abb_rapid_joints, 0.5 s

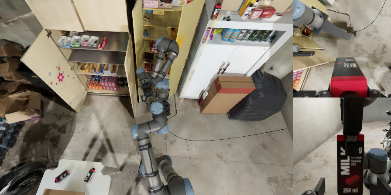R joints -18 -65 -132 -12 137 -14, 61 -30 646, -52 79 -32, 85 50 -13, 80. L joints -151 -63 -97 -91 83 86, 28 36 666, 6 -35 -94, -52 79 -32, 43. Camera -11 518 1725, 11 -48 -87, -98 -22 0
T_ROB_R: MoveAbsJ [-18.0,-64.5,-131.9,-11.9,137.3,-13.7], vmax, fine, tool0;
T_ROB_R: g_MoveTo 80.4;
T_ROB_L: MoveAbsJ [-151.3,-63.2,-96.8,-90.6,83.3,85.5], vmax, fine, tool0;
T_ROB_L: g_MoveTo 42.9;

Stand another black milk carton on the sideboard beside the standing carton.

T_ROB_R: MoveAbsJ [-9.2,-70.0,-132.3,-2.0,129.6,-8.0], vmax, fine, tool0;
T_ROB_R: g_MoveTo 80.0;
T_ROB_L: g_MoveTo 3.6;
